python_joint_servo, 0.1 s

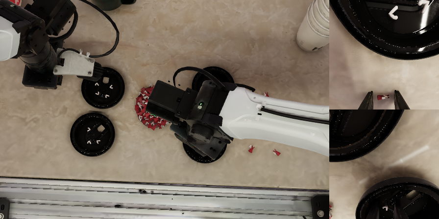R joints 65 114 76 -52 0 101, 151 -74 16, 0 0 -100, -59 -81 0, 20. L joints -31 110 70 -50 0 65, 288 225 13, 0 0 -100, -99 10 0, 29. Camera 1 6 860, 24 -2 -97, -1 -100 1
right.servo_j([1.133, 1.984, 1.329, -0.910, 0.001, 1.766])
right.gripper.move(0.020)
left.servo_j([-0.545, 1.917, 1.221, -0.870, -0.006, 1.129])
left.gripper.move(0.029)

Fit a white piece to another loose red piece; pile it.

right.servo_j([1.135, 2.002, 1.328, -0.911, 0.000, 1.768])
right.gripper.move(0.018)
left.servo_j([-0.542, 1.941, 1.228, -0.871, -0.006, 1.132])
left.gripper.move(0.022)
